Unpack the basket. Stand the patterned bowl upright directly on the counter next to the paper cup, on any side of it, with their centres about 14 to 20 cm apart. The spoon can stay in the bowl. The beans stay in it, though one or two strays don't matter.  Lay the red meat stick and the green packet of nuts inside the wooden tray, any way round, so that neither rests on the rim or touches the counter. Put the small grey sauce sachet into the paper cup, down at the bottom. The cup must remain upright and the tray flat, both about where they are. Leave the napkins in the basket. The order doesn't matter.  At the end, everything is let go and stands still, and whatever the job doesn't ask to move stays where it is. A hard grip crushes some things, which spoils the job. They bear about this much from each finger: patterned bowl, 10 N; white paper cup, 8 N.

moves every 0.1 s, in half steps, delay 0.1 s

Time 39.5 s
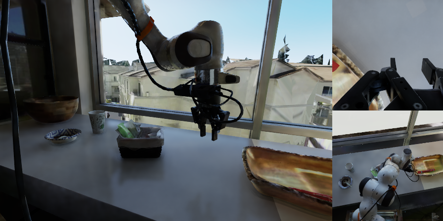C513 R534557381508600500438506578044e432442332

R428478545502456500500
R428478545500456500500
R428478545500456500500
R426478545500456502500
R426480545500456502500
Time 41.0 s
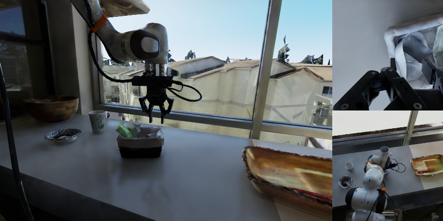C513 R489554408502600500402502521044e415435328

R435490542500474502500
R444490538500478502500
R454490532500480502500
R474488523502486502500
R481488520502488500500
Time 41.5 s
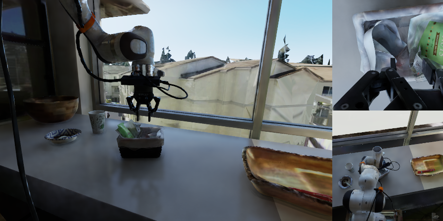C513 R476554415501600499400501508044e412435328

R486488517502490500500
R486488517502490500500
R485488519502490502500
R488488518502490502500
R488488518502492502500
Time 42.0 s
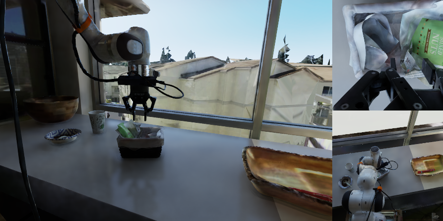C513 R471555417501600499400501503044e411435329

R488488518502492500500
R490488518502492500500
R494488515502494500500
R499488512
R504488509
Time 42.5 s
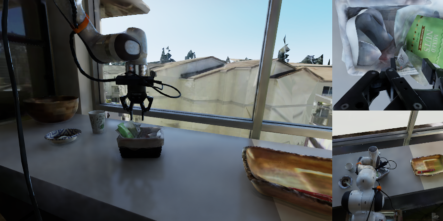C513 R468555419500600499400500500044e411435329

R506488508
R506488508
R506488508
R506488508
R506490508
R505492507
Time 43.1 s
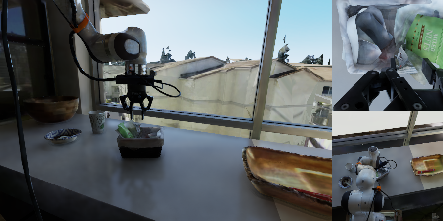C513 R469554419501600500400501499044e411435329

R505496505
R503500505
R502502502
R499504504
R497504503
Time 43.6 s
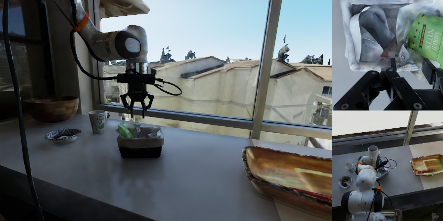C513 R469553419501600500400501499044e411435328

R497504503
R499504504
R499504504
R502504502
hold
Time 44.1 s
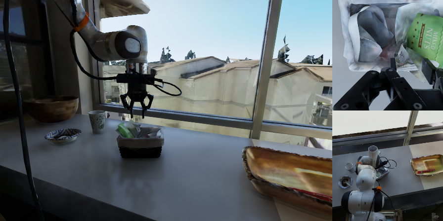C513 R469553419500600500400500499044e411435329

hold
hold
hold
hold
hold
R501516488500502500484
